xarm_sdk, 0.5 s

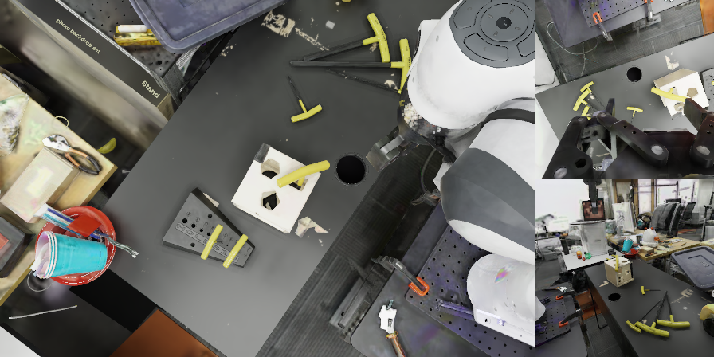R 388 -27 446, -10 -2 -99, 34 94 -6, 88. Camera 476 209 1111, 8 -11 -99, -83 -56 0
arm.set_servo_cartesian([387.6, -27.0, 446.5, -176.7, -5.2, 160.0])
arm.set_gripper_position(850)

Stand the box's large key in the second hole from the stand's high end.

arm.set_servo_cartesian([447.5, 6.2, 361.1, -172.4, -11.1, 121.6])
